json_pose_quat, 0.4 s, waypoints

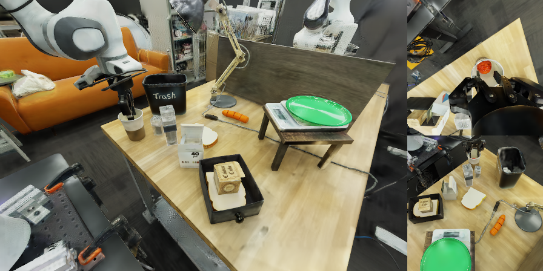R 425 168 101, 0 -1 -100, 58 81 -1, 46. Camera 197 -385 445, 59 50 -63, 65 -76 1
{"arm": {"position": [0.425, 0.168, 0.101], "rotation": [0.001, 0.305, 0.952, -0.005], "gripper": 0.046}}

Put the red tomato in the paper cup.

{"arm": {"position": [0.418, 0.166, 0.181], "rotation": [-0.002, 0.306, 0.952, -0.003], "gripper": 0.047}}
